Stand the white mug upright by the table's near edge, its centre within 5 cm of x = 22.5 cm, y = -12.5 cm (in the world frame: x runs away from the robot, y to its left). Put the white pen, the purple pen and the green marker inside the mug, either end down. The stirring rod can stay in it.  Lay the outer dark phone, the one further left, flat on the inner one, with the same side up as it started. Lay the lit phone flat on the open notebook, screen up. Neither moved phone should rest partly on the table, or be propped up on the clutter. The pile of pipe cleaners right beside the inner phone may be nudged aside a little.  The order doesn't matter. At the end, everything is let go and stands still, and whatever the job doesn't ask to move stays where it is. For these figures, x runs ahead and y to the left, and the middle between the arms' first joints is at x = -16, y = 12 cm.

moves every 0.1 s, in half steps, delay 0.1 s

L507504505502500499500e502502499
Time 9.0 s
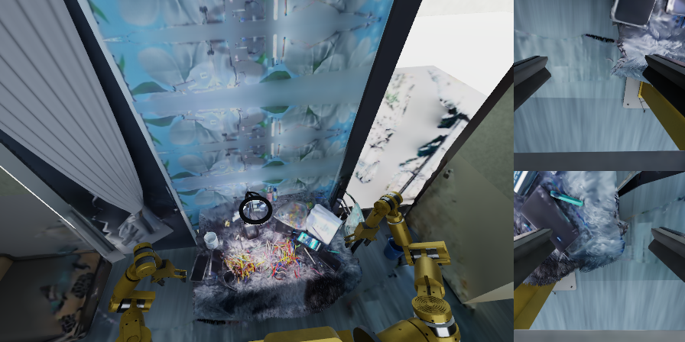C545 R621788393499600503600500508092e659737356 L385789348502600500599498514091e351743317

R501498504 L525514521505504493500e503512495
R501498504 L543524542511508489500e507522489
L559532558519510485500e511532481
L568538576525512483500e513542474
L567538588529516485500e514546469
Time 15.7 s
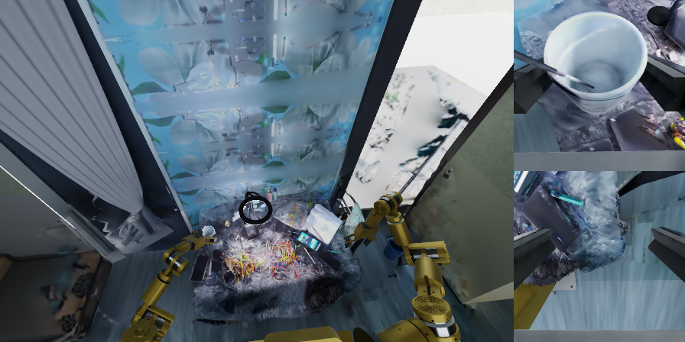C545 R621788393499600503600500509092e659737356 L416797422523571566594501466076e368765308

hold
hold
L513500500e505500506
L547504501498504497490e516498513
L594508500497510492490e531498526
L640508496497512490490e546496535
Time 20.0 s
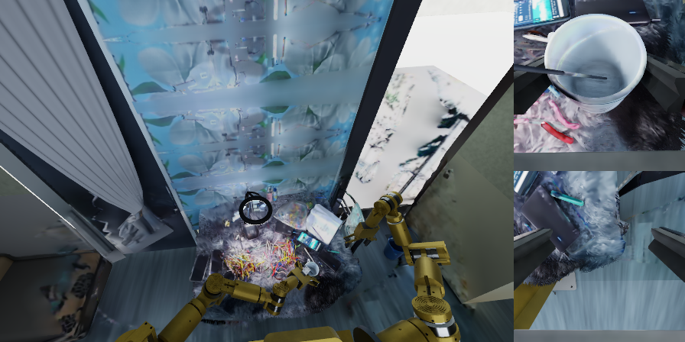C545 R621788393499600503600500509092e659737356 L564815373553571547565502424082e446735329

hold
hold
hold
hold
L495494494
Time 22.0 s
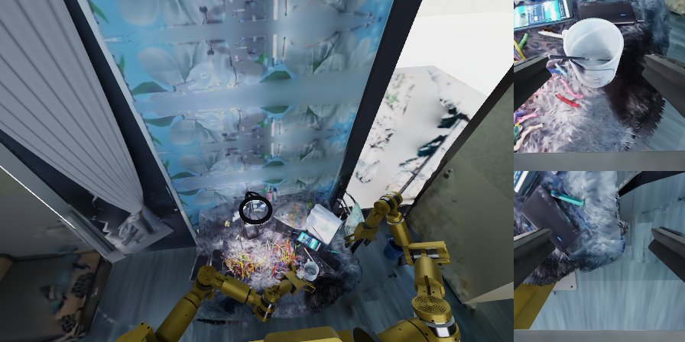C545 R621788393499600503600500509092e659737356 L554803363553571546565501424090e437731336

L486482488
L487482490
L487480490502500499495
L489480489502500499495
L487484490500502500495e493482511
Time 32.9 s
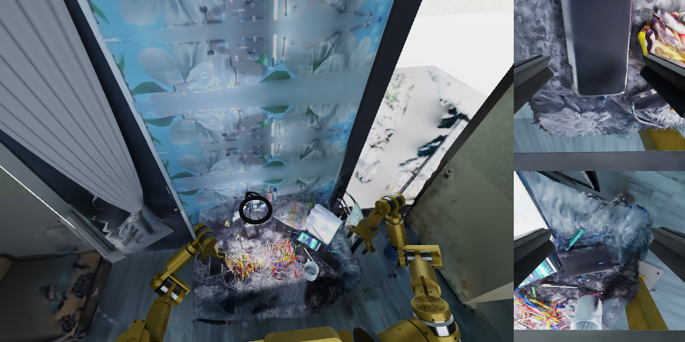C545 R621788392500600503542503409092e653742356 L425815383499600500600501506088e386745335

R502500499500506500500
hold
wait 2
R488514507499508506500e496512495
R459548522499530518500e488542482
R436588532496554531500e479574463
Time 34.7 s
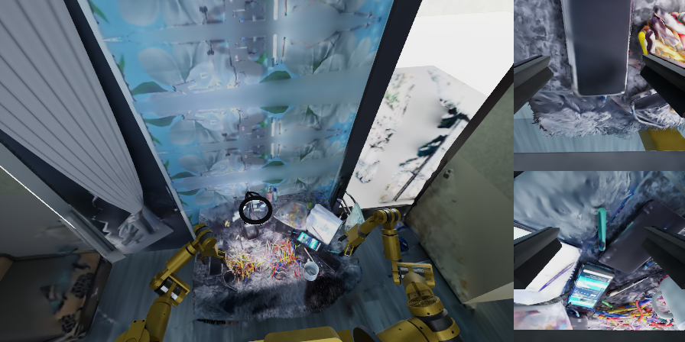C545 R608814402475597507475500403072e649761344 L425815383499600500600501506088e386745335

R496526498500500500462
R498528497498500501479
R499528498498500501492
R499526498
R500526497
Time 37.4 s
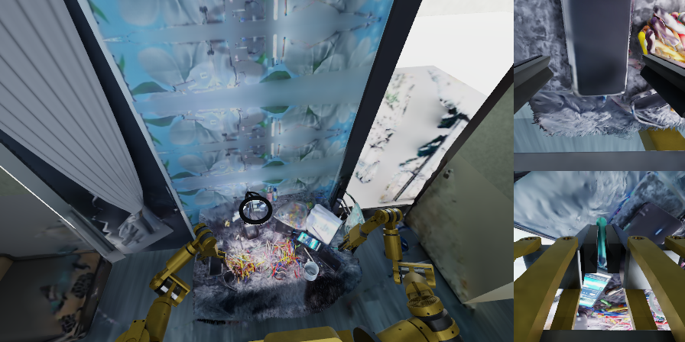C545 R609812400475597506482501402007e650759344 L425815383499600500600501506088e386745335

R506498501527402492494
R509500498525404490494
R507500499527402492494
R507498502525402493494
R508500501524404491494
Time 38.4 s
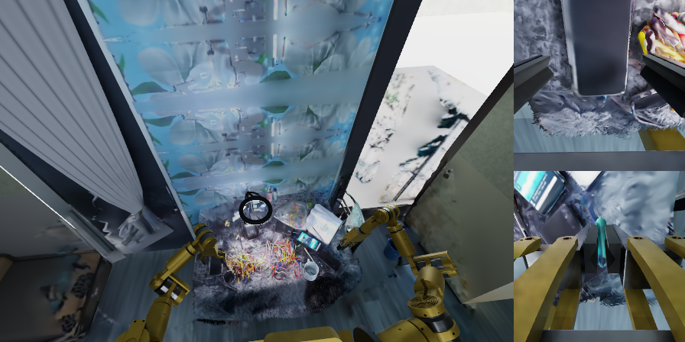C545 R608811401474596506596524517007e666747345 L425815383499600500600501506088e386745335

hold
hold
hold
R491494502503494500494e500496503
R469484506511478501494e502488506
R441472509521458504494e507478509
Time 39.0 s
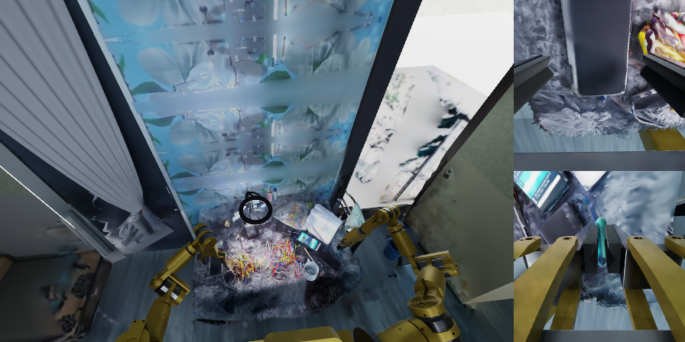C545 R607810401473596507594524523007e668746345 L425815383499600500600501506088e386745335

R414460501529440508494e511468511
R399454485531430511494e516460510
R391450466531424511494e519452511
R391448443533422512494e520448509
R399450424531426514494e524450504
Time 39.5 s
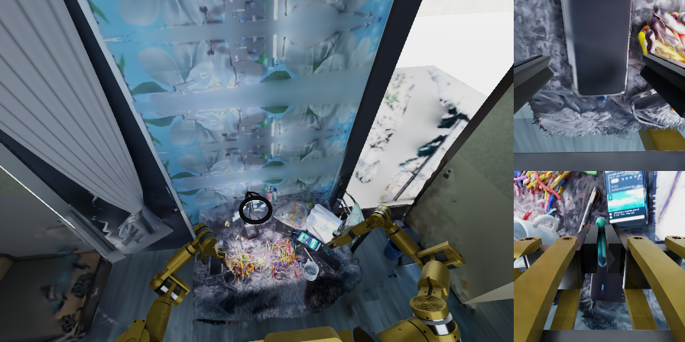C545 R580799396457590511558518579007e671737347 L425815383499600500600501506088e386745335

R415458409526432513494e524452501
R430460405521440514494e522456498
R446466413517452515494e522462495
R467474432511466511494e518470494
R483486460507482505494e510482497
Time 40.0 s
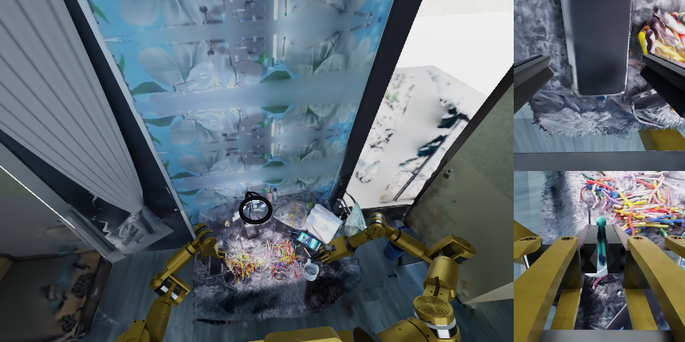C545 R560788373441581500504503600007e676726347 L425815383499600500600501506088e386745335

R494494487504494502494e503492500
hold
hold
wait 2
R500510500
R501518502
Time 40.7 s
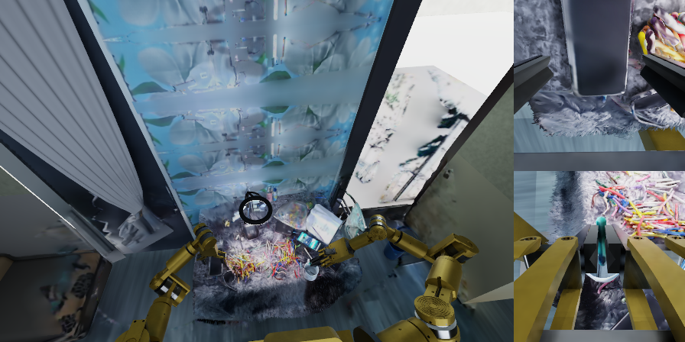C545 R558787370439580499499500600007e678724347 L425815383499600500600501506088e386745335

R501526502
R501528502
R502528499
R502528499
R502530499
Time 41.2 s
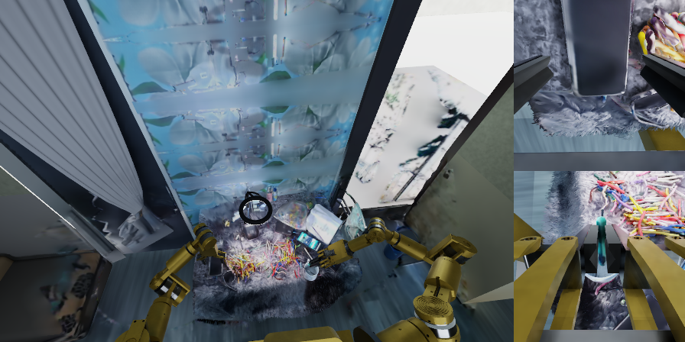C545 R558793370439579500499500600007e678726346 L425815383499600500600501506088e386745335

R503530498
R505528496
R503528498e502498499
R503528498e502496499
R504528499
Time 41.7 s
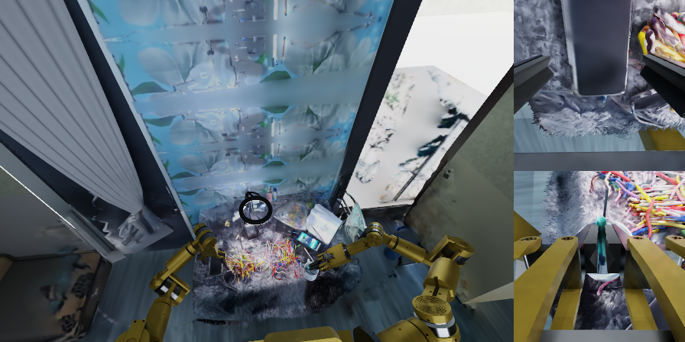C545 R559801369439579499499500600007e679728344 L425815383499600500600501506088e386745335

R503526500
R503524498
R502520499
R502518499
R502510499497500500515
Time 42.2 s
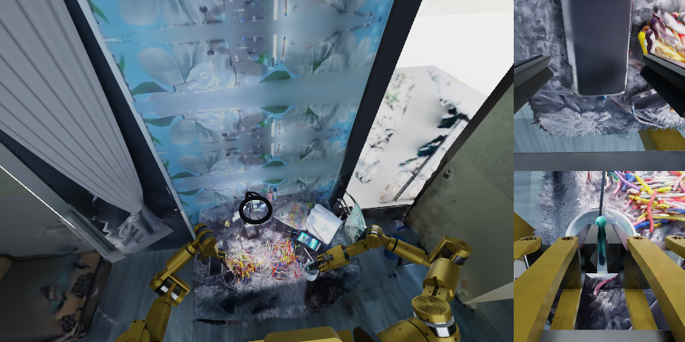C545 R559806370439579500499500600007e679729344 L425815383499600500600501506088e386745335

R500504497497500500515
R497500500500500500513
hold
hold
hold
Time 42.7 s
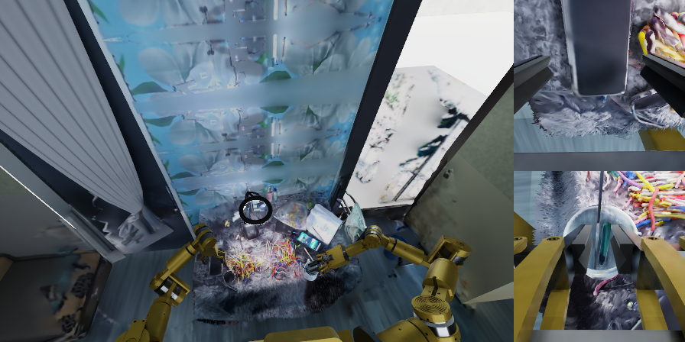C545 R559807370439579499499500600020e679730344 L425815383499600500600501506088e386745335

hold
R503492500
R506482501
R506476501
R507474502
R507472502
R507472502
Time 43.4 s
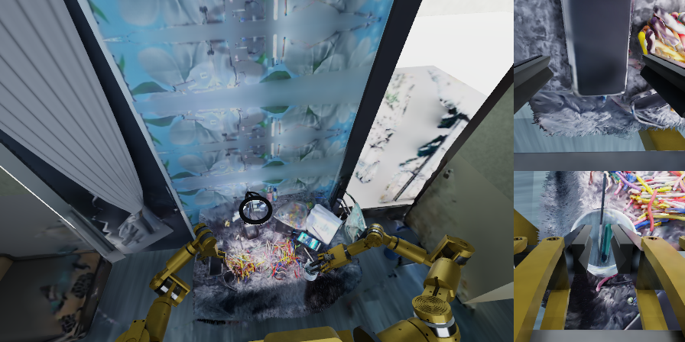C545 R561803370440580498499501600020e680727344 L425815383499600500600501506088e386745335

R507472502500500500535
R508472504500500500535e508474501
R508472504503500500523e508474501
R508472504503500500505
R510474503500500497500
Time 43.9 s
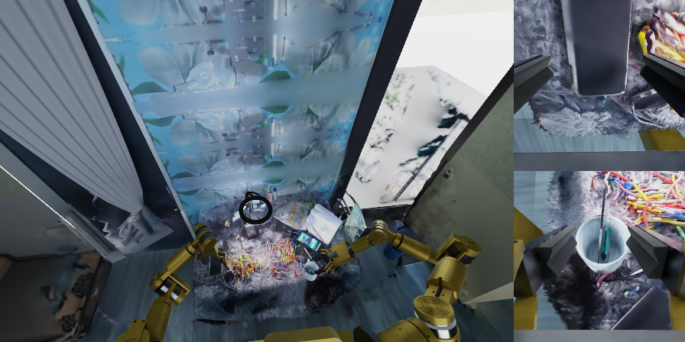C545 R563796370440580498499501600054e681723344 L425815383499600500600501506088e386745335

R511474504501500492500
R511474507502500483500
R509474508501498476500
R506470508502498470500
R506470511502498468500
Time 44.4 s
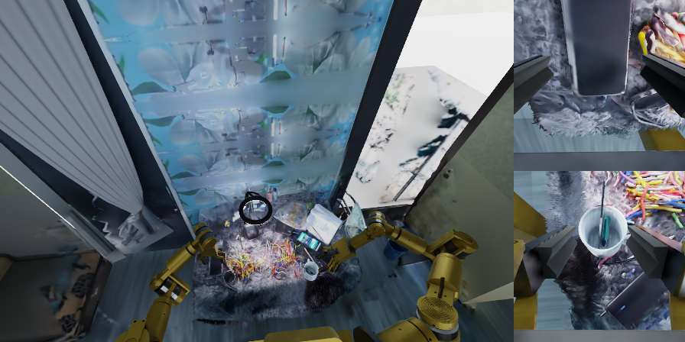C545 R568791370454589498500502600054e675719351 L425815383499600500600501506088e386745335

R503472510504496469500e412464559
R501474507503496472500e414460550
R498482504503498485500
R491490502
hold
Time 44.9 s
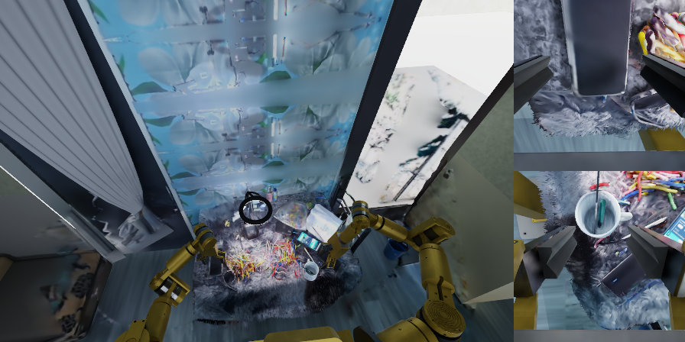C545 R570786372474597499499501600054e657713363 L425815383499600500600501506088e386745335

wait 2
R494504515499506498500e488504504
R481512550499526498500e467514510
R467524587498550497500e442528517
R462542604495566494500e416542520
R464560597490578490500e398552517
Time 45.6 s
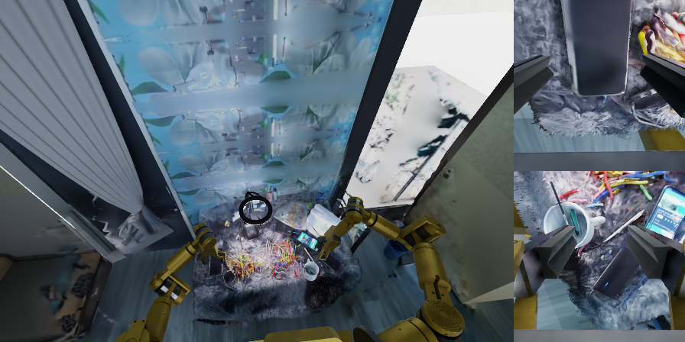C545 R566789387478597506527501596054e649717364 L425815383499600500600501506088e386745335

R473578572486582488500e392556509
R485588542483578485500e396554498
R495588507481568482500e404548492
R499574486483554485500e423536490
R496546482490530490500e454522490
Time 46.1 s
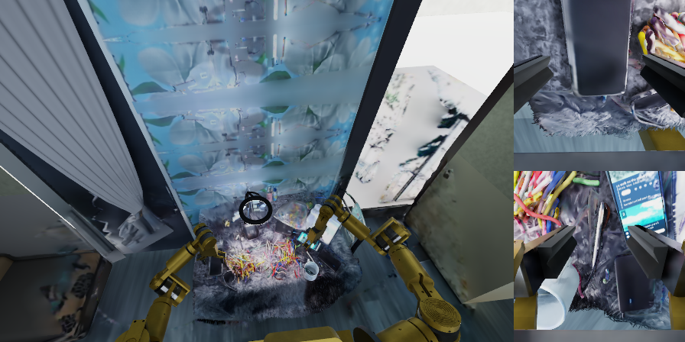C545 R564809402496600503584502554054e625729366 L425815383499600500600501506088e386745335

R496518488495508497500e479508496
R496504495
hold
hold
hold
R503508498500502500468
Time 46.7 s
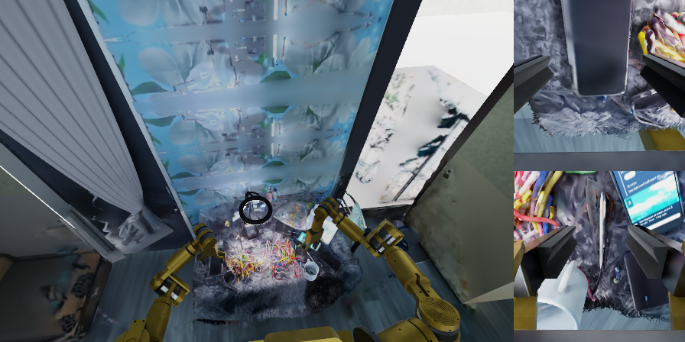C545 R564813400499600500588501547054e620732364 L425815383499600500600501506088e386745335

R505518493500502500468
R507524489500500500479
R507526489
R507528492
R507528492
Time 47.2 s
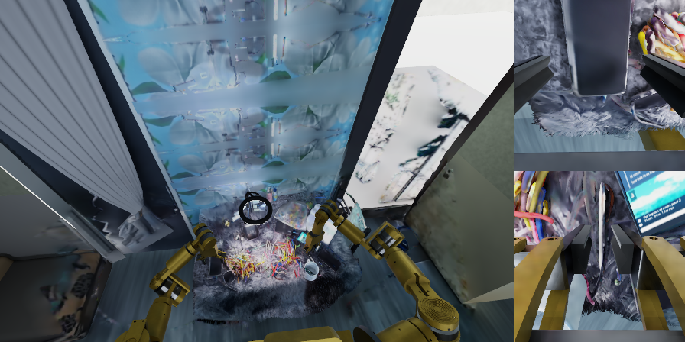C545 R565818398499600500589501546021e622735363 L425815383499600500600501506088e386745335

R503528495
R503530498
R502524499
R502518499
R502510499500502500479
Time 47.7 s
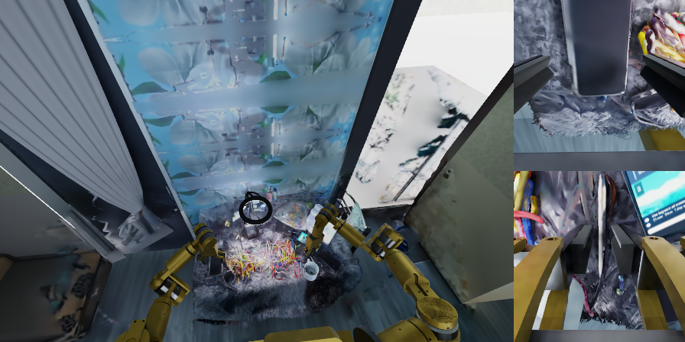C545 R565824398499600500589501546021e623737362 L425815383499600500600501506088e386745335

R500504497500502500479
R499502498500500500489
hold
hold
hold
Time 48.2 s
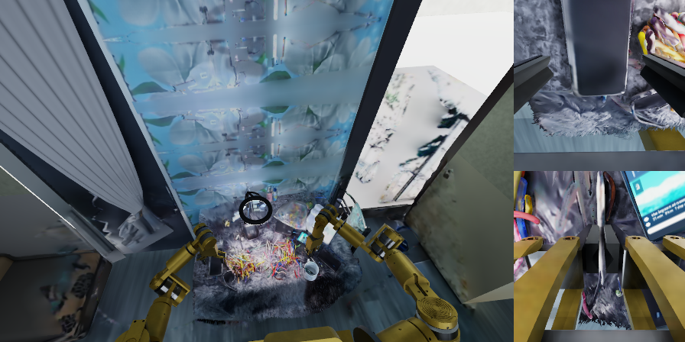C545 R566825398499600500589501545005e623738362 L425815383499600500600501506088e386745335

R500490500
R500482500
R500476500500500503496
R498474501
R501474502498500507496
R498472501499500511496
R502474503500502513496
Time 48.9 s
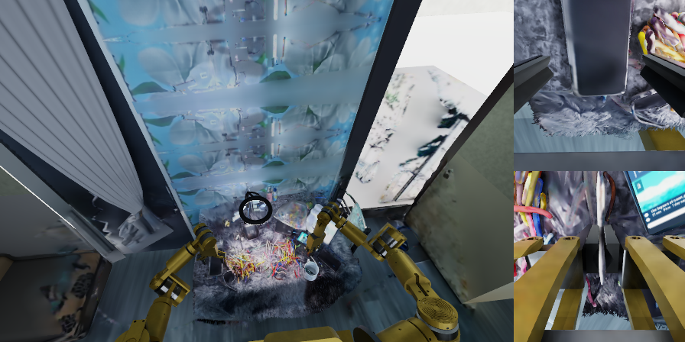C545 R565820397495600499589505546005e626737362 L425815383499600500600501506088e386745335

R502474503498500514496
R504474502496500518496
R504474502496502521496
R507476502495502522496
R507478502496500524496
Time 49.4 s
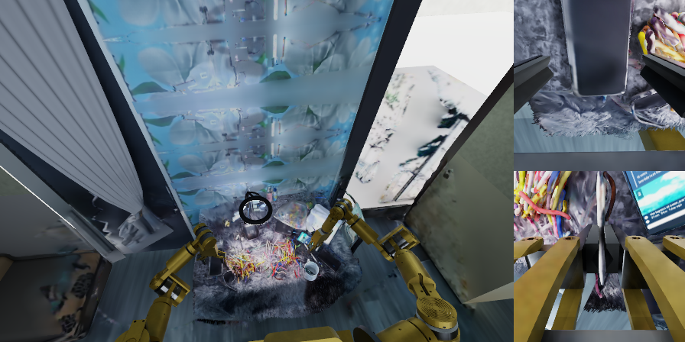C545 R564812397478597496587521545005e637737362 L425815383499600500600501506088e386745335

R507478502495502527496
R506478501494502531496
R507478502493502533496
R508478501493502533496
R510482500492502529496
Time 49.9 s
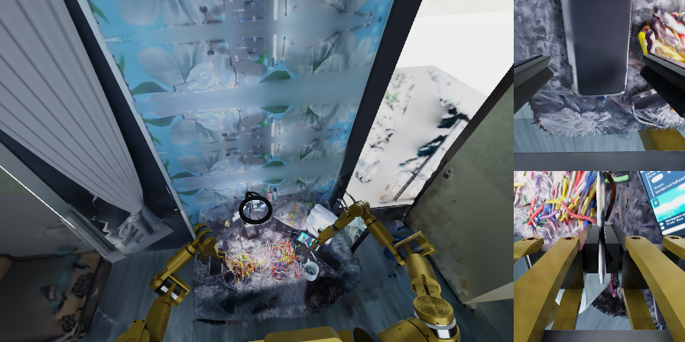C545 R563804397451587491576548545005e651740357 L425815383499600500600501506088e386745335

R509484498493502526496
R506492501518472519496
R507504499546442510496
R502502499553434509496
R500500500551432510496
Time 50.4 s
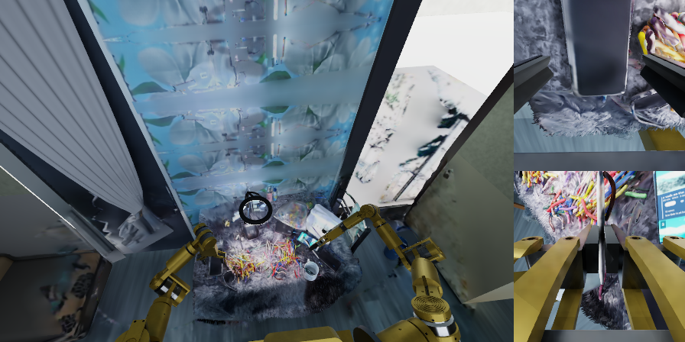C545 R564801397438578489548549573005e658742353 L425815383499600500600501506088e386745335

R500500500527464505496
hold
hold
hold
R499498496502498503496e508502494
R494490487511490511496e523504484
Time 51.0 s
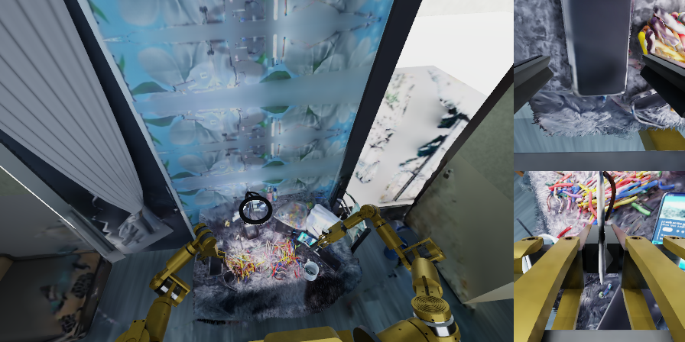C545 R564801397438577488528536589005e659742352 L425815383499600500600501506088e386745335

R492480471521478519496e543506471
R491472453526472523496e557502463
R489462437528470526496e568496454
R490456423528470529496e571490451
R494456418525472526496e567486452
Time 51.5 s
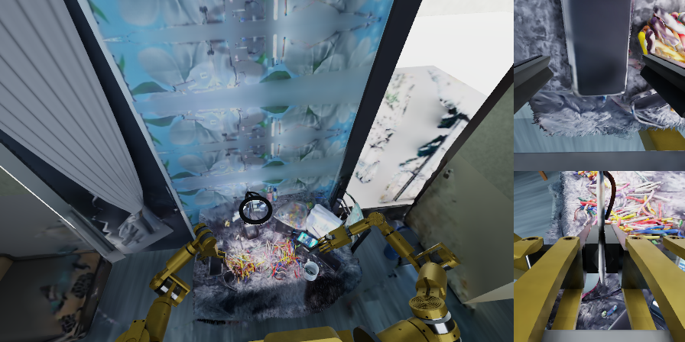C545 R559791386424564488499517599005e670742344 L425815383499600500600501506088e386745335

R498462420519476521496e556482458
R498466433514482517496e544480468
R502484460507492509496e529486479
R504498482e513494490
R503502495
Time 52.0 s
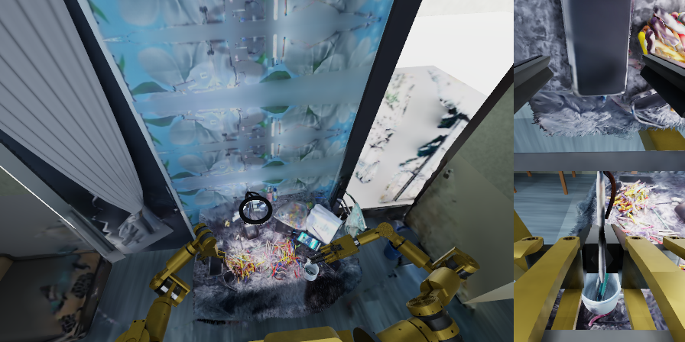C545 R557781370416552484482501598005e682739336 L425815383499600500600501506088e386745335

hold
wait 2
R499510498
R498518497
R499524496
R499526496
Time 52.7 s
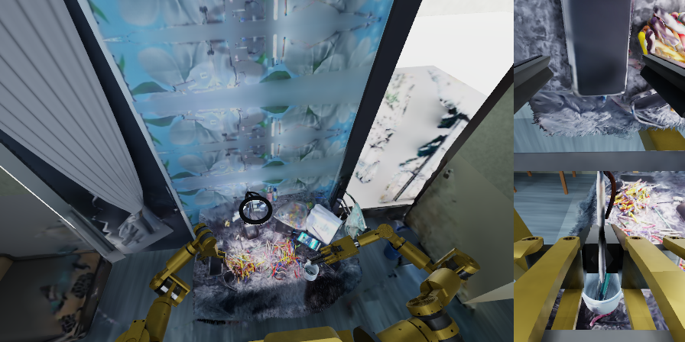C545 R557783369416552484482500598005e682740335 L425815383499600500600501506088e386745335

R499526498
R499526498
R499526498
R500526497
R502526499
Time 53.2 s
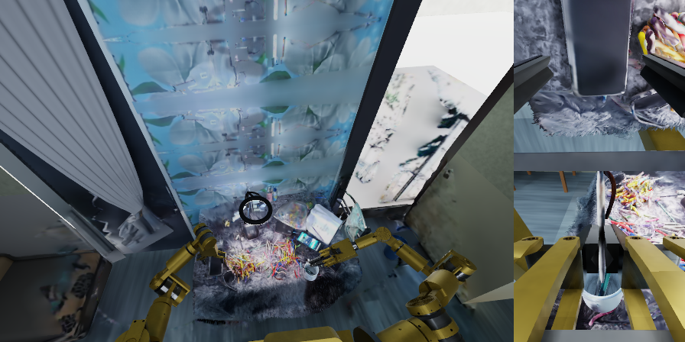C545 R557790369416552484481500598005e681743334 L425815383499600500600501506088e386745335

R502526499
R500526500
R500526500
R502526499
R502526499
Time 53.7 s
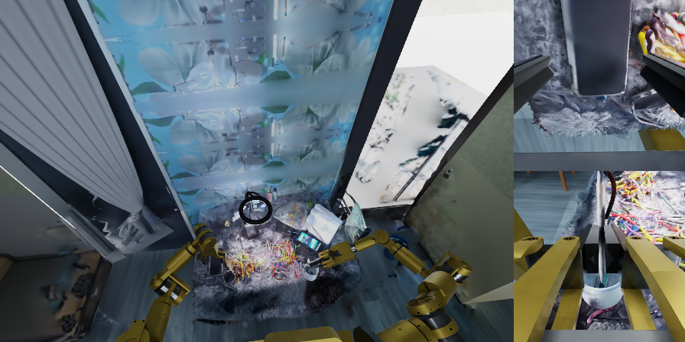C545 R558796370416552484482500598005e680746332 L425815383499600500600501506088e386745335

R502526499
R502526499
R502524499
R500520497
R499518498
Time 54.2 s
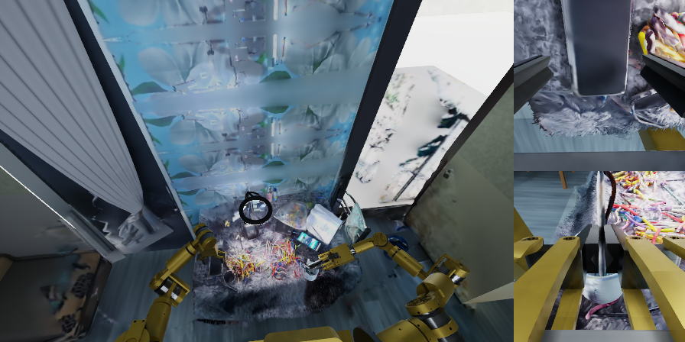C545 R558803370416552484482500598005e679749331 L425815383499600500600501506088e386745335

R499516498
R499508498500500500514
R500504500500500500514
R500502500500500500511
hold
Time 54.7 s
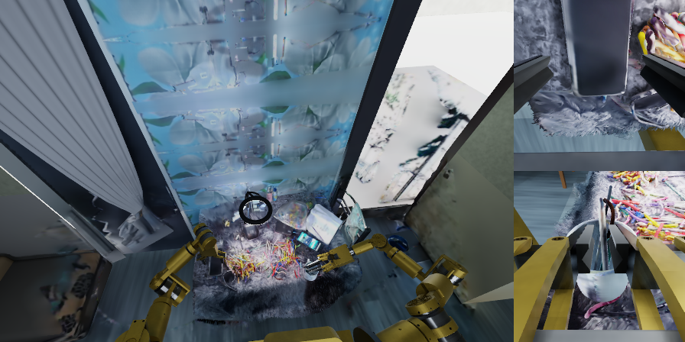C545 R558805370416552484482500598016e678750331 L425815383499600500600501506088e386745335

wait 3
R503492500
R507482499
R510478503
R511478504
R511476504
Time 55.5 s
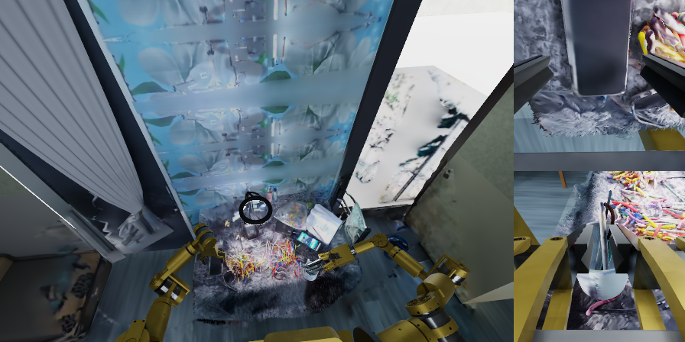C545 R559803370416552484482500598017e679748331 L425815383499600500600501506088e386745335

R511476501
R511478501500500500538
R512476503500500500538
R511476504502500499526
R511478504502500499507
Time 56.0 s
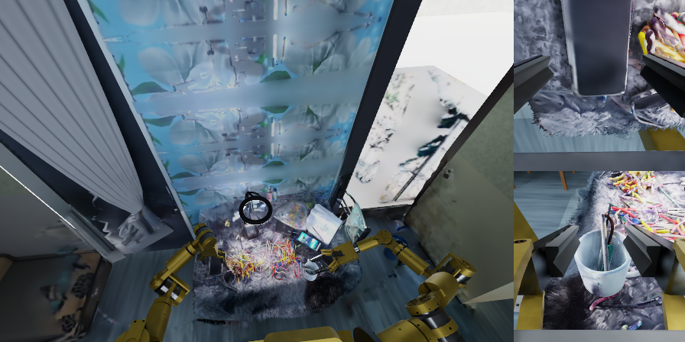C545 R562797370416552484482501598051e682744331 L425815383499600500600501506088e386745335

R511478504502500493500
R514478504504502489500
R515476509506502482500
R517482509507504474500
R516476513512504470500
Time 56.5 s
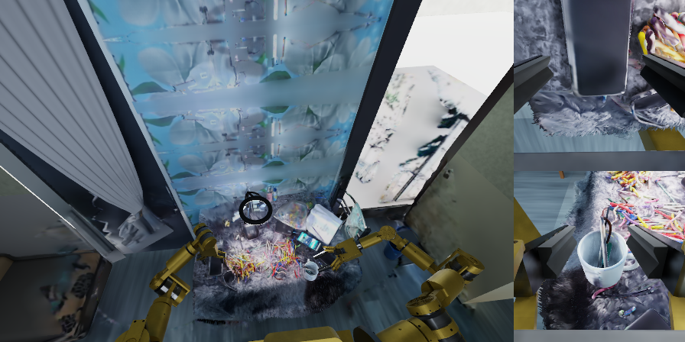C545 R565792371422561487484501599054e684737334 L425815383499600500600501506088e386745335

R517476515514502469500
R512472516513502472500
R506472513511502476500
R500480510509500485500
R492486506
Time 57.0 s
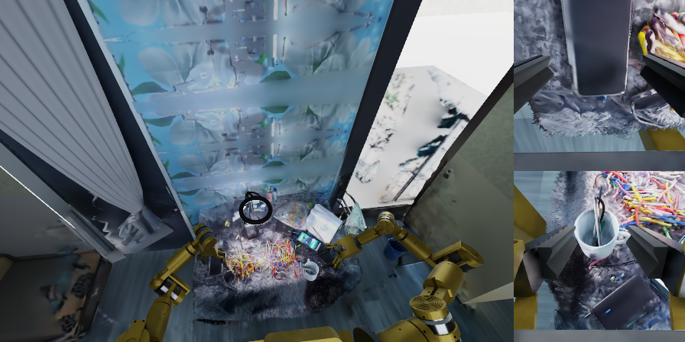C545 R570788373441581495487497599054e681730343 L425815383499600500600501506088e386745335

R497496500
hold
hold
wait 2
R500502510500504500500e498502501
R498508540497514500500e488506507
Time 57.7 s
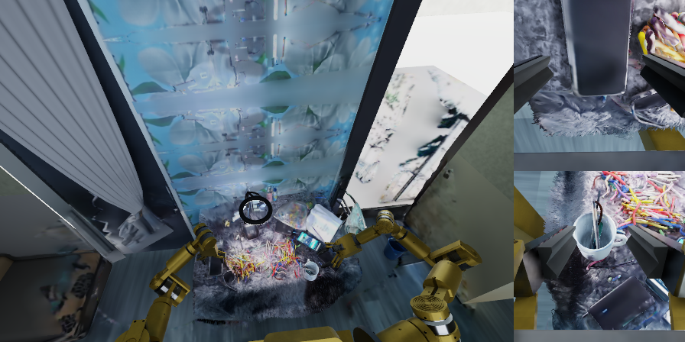C545 R570787374442581496487496599054e679730344 L425815383499600500600501506088e386745335

R497516574493526498500e474512518
R497522602491536495500e457514529
R496528621488546491500e443516537
R499532628485552491500e433512541
R501538624483554491500e424508545
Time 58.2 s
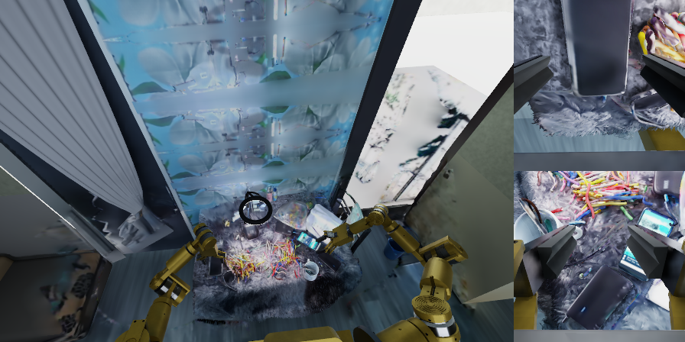C545 R571794398448585508521504598054e669733350 L425815383499600500600501506088e386745335

R507546615482558486500e415502547
R510548599481556482500e409492546
R510544581482552481500e407484543
R515538564484552480500e410478538
R519528546487546480500e417474530
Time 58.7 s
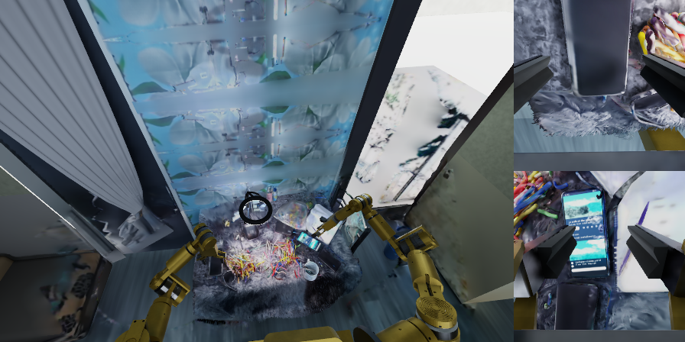C545 R577808426470594515570511571054e648732361 L425815383499600500600501506088e386745335

R522520534491538479500e425472524
R519512524492530481500e435474518
R516504513496522485500e452478513
R505500506498514491500e474486505
Re488494501
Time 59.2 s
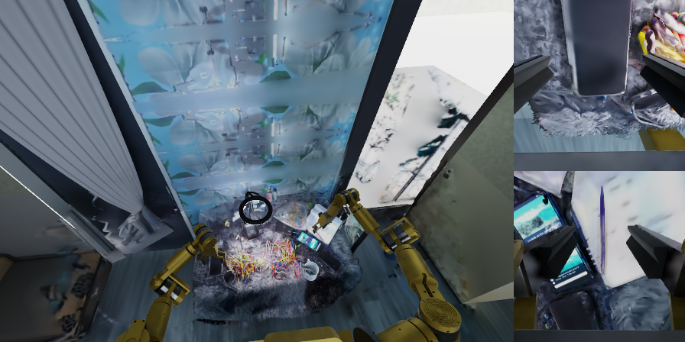C545 R584813433492599514589501545054e632726366 L425815383499600500600501506088e386745335

R496498501
hold
hold
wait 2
R500508500500498500470
R500516503500498500470
